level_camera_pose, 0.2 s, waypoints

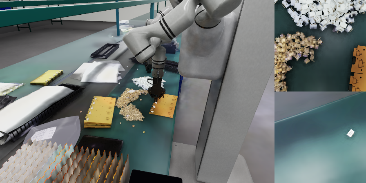R 86 470 1158, 0 100 0, 55 0 84, 8. L 97 465 764, 0 100 0, 99 0 -15, 4. Camera 479, 0 48 88, 100 0 0
R522617540500600500555500584008 L524616441500600500599500485004

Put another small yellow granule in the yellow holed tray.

R522617540500600500555500584000 L524616441500600500599500486017
